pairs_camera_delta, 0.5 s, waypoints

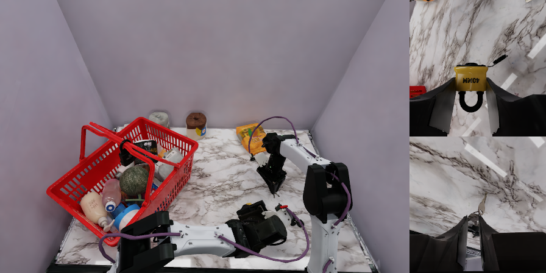R 292 223 866, -6 75 66, 80 -36 48, 17. L 168 278 743, 37 -20 91, 52 85 -2, 44. Camera 826, 1 -70 -72

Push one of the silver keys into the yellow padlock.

R: position x=+11 y=-13 z=+13 rotation rx=-0.6 ry=-18.3 rz=-21.5 grip=-15 | L: position x=+0 y=+0 z=+0 grip=-14
